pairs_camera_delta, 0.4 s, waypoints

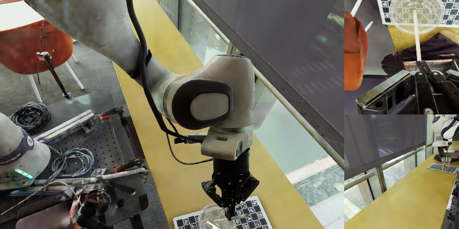R 131 225 479, 4 97 25, 97 -9 21, 4. Camera 756, 0 -60 -80

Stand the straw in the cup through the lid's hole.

position x=-6 y=+23 z=+40 rotation rx=-0.2 ry=-0.5 rz=-0.1 grip=-4
